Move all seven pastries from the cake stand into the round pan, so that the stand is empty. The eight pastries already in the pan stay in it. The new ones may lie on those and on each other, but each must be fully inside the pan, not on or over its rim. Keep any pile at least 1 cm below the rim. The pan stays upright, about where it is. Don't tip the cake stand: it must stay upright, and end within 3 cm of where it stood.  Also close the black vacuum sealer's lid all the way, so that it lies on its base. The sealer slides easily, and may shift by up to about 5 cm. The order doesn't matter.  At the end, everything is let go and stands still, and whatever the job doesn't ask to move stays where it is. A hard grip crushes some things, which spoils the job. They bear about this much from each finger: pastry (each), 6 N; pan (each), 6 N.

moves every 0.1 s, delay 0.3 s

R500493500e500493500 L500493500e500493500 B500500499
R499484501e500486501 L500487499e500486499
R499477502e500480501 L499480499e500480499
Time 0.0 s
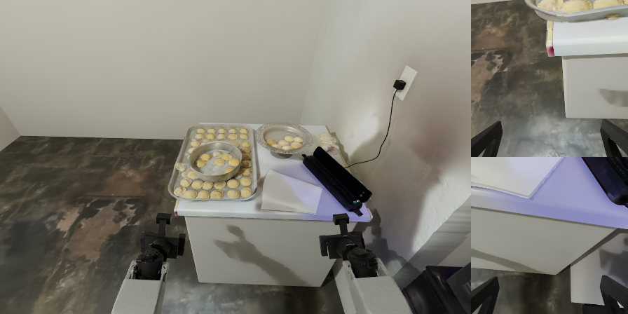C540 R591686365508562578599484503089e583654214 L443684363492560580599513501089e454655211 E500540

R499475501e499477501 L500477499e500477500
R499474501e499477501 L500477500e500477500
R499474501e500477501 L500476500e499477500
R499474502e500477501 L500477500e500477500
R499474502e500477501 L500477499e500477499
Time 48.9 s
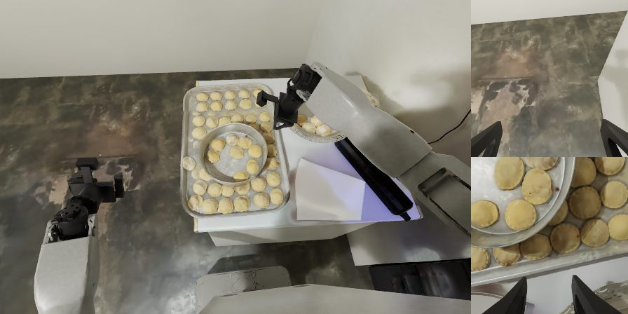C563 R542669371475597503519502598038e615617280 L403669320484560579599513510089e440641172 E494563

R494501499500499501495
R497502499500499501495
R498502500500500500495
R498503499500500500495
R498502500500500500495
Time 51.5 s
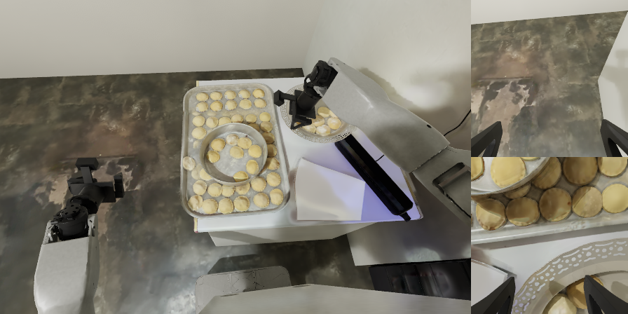C563 R556670374479598498501502600061e621612281 L403669320485560579599513509089e440641172 E494563

R520497511504465494500
R521497511505466495500
R523497511505467495500
R524498511505469495500
R521498510505471496500
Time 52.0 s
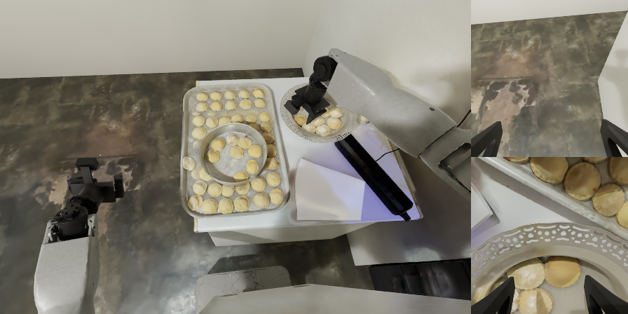C563 R564670378491599494441500581061e623604287 L403669320485560579599513509089e440641172 E494563

R519498509506474497500e514487501
R519498509506477498500e515487500
R519497508505482498500
R518497509505486498500
R513506507503492499500
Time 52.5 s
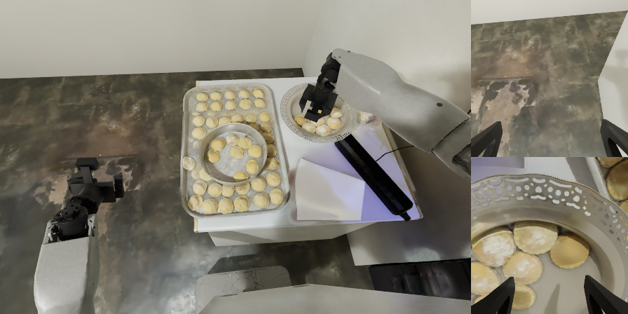C563 R573671381499600500408499539061e627599288 L403669320485560579599513509089e440641172 E494563

R511515504
R507522502e498499503
R503523500e497499505
R499516501
R498505505
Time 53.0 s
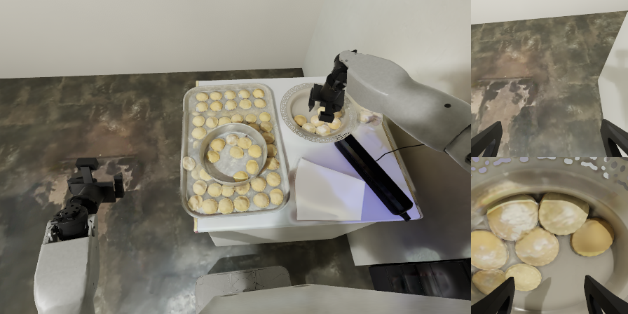C563 R581673385500600506403499524061e631597288 L403669320485560579599513509089e440641172 E494563

R499501504
R499500503
R500500503
R500500503
R500500503
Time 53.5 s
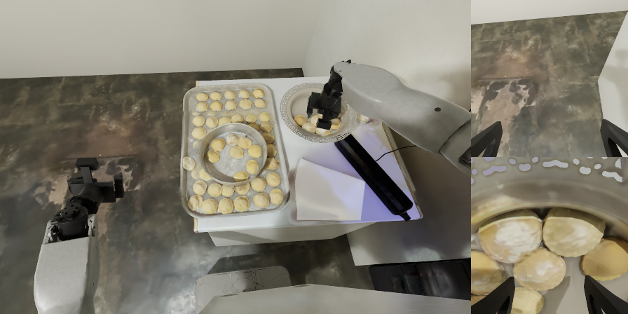C563 R581679384501600505403499523061e630597288 L403669320485560579599513509089e440641172 E494563

R499500502
R499500502
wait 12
R503502500500501499500
R505503500
R506504500
R507505499
R506507498e503495502
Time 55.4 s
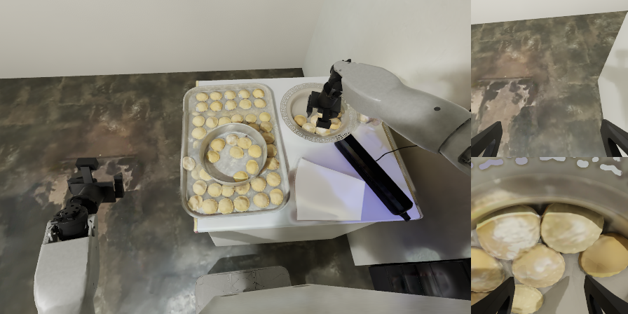C563 R581679384501600506403499524061e630597288 L403669320485560579599513509089e440641172 E494563

R504509498e503494503
R504507500
R504505503
R502506501
R502509499
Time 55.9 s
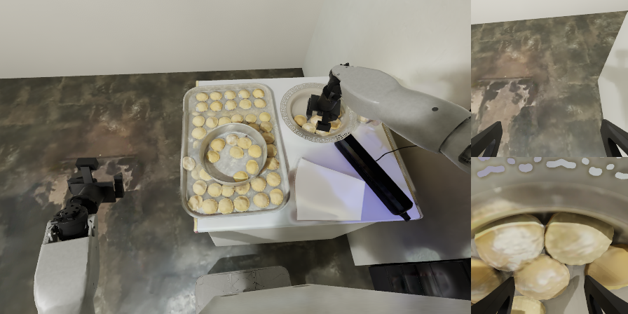C563 R582682384501600505403500523061e630595289 L403669320485560579599513509089e440641172 E494563

R501508499
R500506499e500495504
R499505498e501494505
R500500500
R500500500
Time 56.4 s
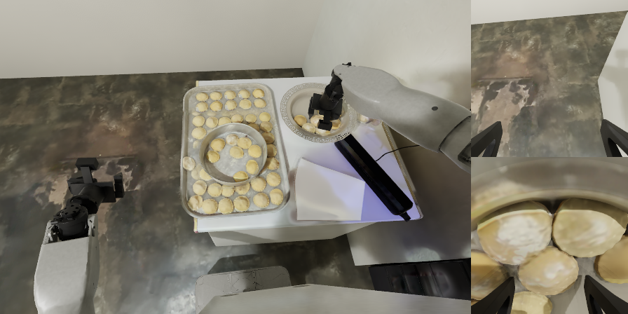C563 R583683385501600506403500525061e630595290 L403669320485560579599513509089e440641172 E494563

R500502498
R500503498
R501502498
R500501498
R501501498500500500495
R500501499500500500495
R501502499500500500495
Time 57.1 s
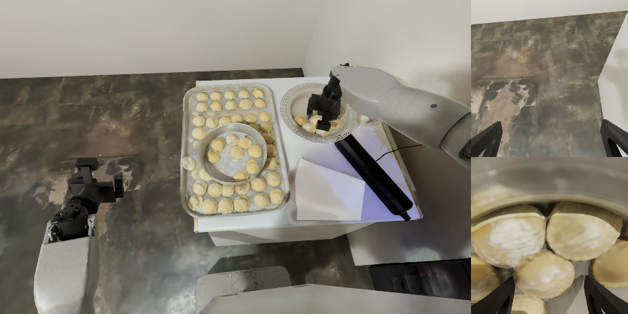C563 R582683385501600506403500524061e630593291 L403669320485560579599513509089e440641172 E494563

R502502499500500500495
R502502499499500499495
R502502499499500499495
R500502499500500500495
R500502499500500500495
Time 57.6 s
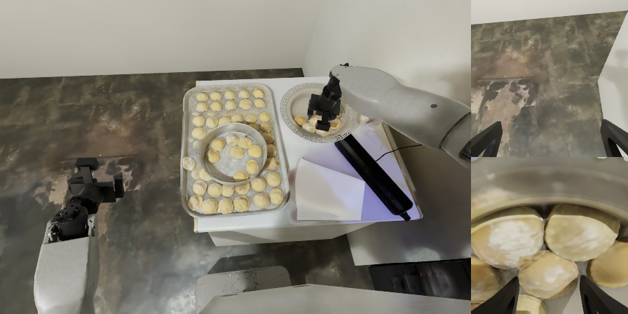C563 R582683385501600506403499524054e630593291 L403669320485560579599513509089e440641172 E494563

R500502499500500500495
R499502500500499500495
R499502500500499500495
R498502500500500501495
R500502500500500500495
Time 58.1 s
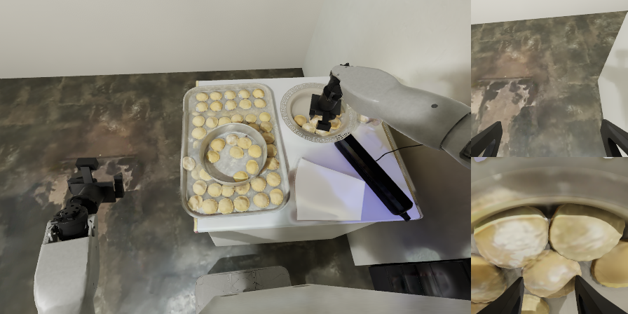C563 R583683385502600506403500524044e630593291 L403669320485560579599513509089e440641172 E494563

R500502500500500500495
R500502500500500500495
R500502499500500500495
R500502499500500500495
R499502499500500500495
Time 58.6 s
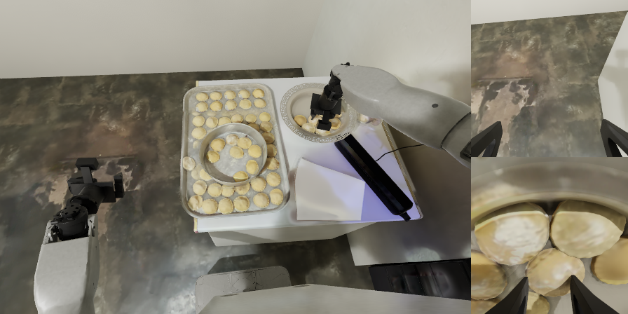C563 R583683385502600506403500524036e630593291 L403669320485560579599513509089e440641172 E494563

R499502499500500500495
R500503499500500500495
R500503499500500500495
R500503499499500500495
R499503499499500500495
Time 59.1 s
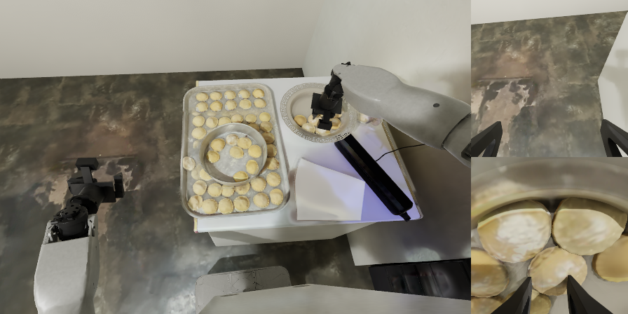C563 R583682385502600507403500524030e630593291 L403669320485560579599513509089e440641172 E494563

R498503499500500500495
R498503499500499500495
R499503499500500500495
R498503499500500500495
R500502499500500500495
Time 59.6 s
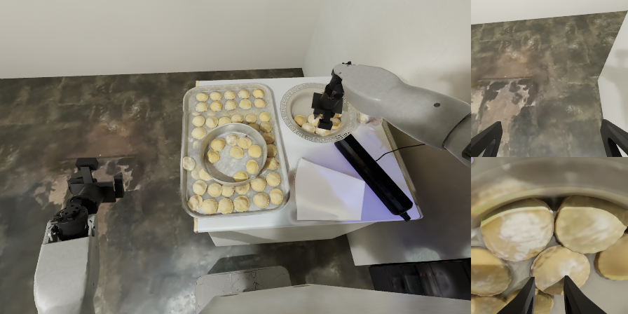C563 R584682386502600507403500525024e630593291 L403669320485560579599513509089e440641172 E494563

R500502500500500500495
R501502500500500500495
R501502500500500500495
R501502500500500500495
R502502500500500500495
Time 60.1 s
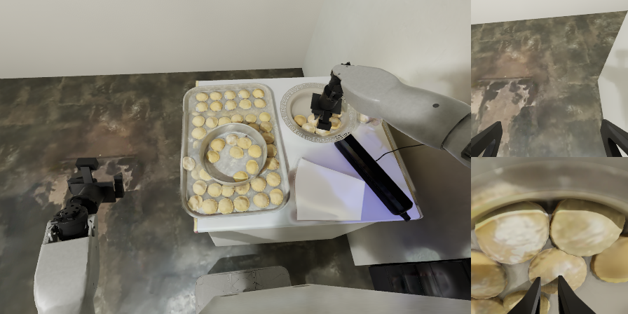C563 R583682385501600507403500524015e630593291 L403669320485560579599513509089e440641172 E494563

R502502500500500500495
R501502500500500500495
hold
R498502500
R499502500
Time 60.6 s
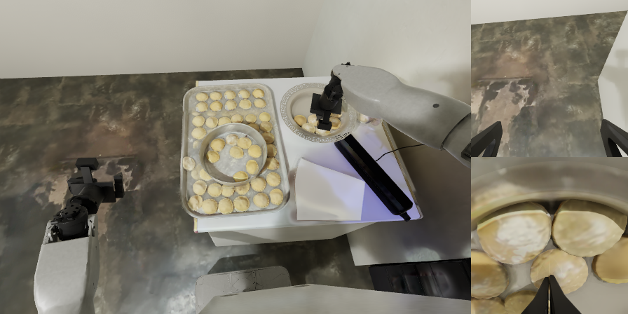C563 R583682385502600507403500524001e630593290 L403669320485560579599513509089e440641172 E494563

hold
R499496500500500500509
R499490500
R500482500
R501475503e509484504
R504481504e507486504
R508484511
R506491509
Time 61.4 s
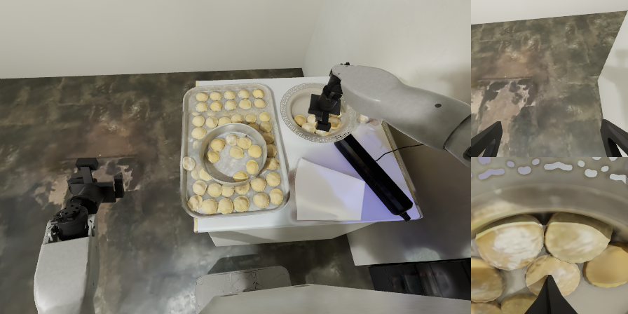C563 R580681383500600504403499523000e631592290 L403669320485560579599513509089e440641172 E494563

R504496505
R504497504
R504497504
R503498503
R503499502
